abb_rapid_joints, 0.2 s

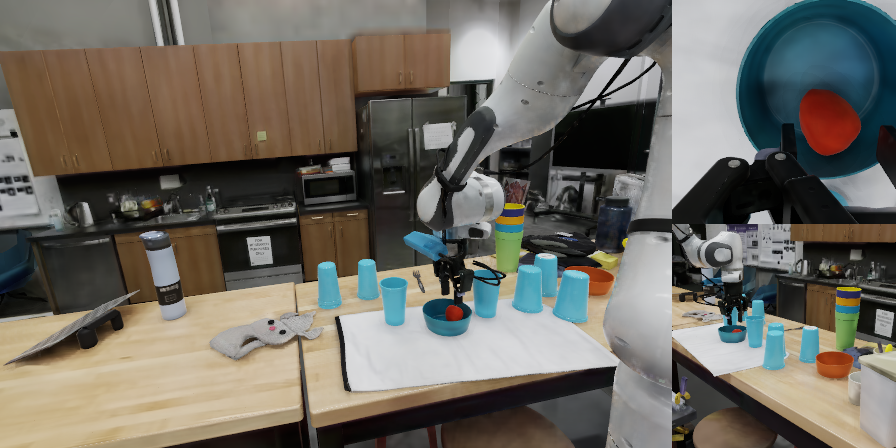R joints 20 -2 -22 -145 -2 144 89, 459 -19 84, 0 -1 -100, 100 0 0, 52. Camera -204 439 494, 94 -24 -25, -27 -96 -9
MoveAbsJ [20.1,-2.1,-22.5,-144.8,-2.3,144.4,88.8], vmax, fine, tool0;
g_MoveTo 51.8;

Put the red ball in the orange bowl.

MoveAbsJ [20.2,-0.5,-22.7,-145.2,-1.1,146.3,80.6], vmax, fine, tool0;
g_MoveTo 51.3;
